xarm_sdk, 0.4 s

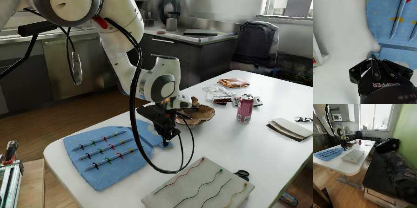R 590 207 21, 0 0 -100, -36 93 0, 1. Camera 277 -510 572, 32 84 -44, 93 -36 0
arm.set_servo_cartesian([589.6, 207.2, 21.0, 179.9, -0.1, -158.7])
arm.set_gripper_position(8)

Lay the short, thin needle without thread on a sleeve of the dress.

arm.set_servo_cartesian([592.5, 206.6, 22.5, 180.0, 0.0, -158.8])
arm.set_gripper_position(2)
